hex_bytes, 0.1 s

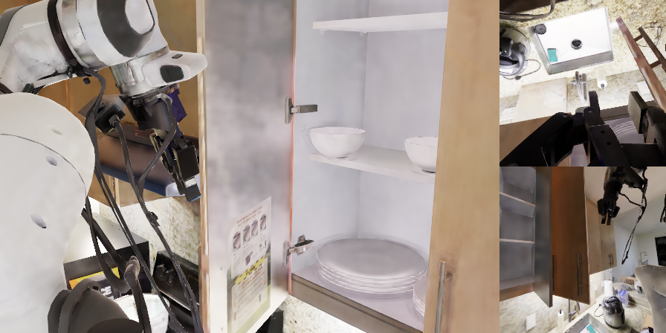R -96 198 750, 28 95 16, -45 -2 89, 34. Camera 545, 0 21 98, 100 0 0

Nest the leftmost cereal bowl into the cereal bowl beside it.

8008008008087FD8049FA
